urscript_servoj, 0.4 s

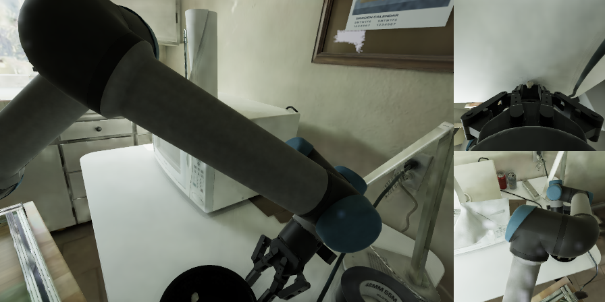R joints -216 -40 69 -80 -108 -20, 516 -308 43, -66 12 -74, -17 -99 0, 37. Camera 251 -500 471, 58 72 -38, 80 -60 7
servoj([-3.7780, -0.6988, 1.2046, -1.3930, -1.8764, -0.3559])
rq_move(144)

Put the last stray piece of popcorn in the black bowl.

servoj([-3.7844, -0.7110, 1.2755, -1.4548, -1.8798, -0.3620])
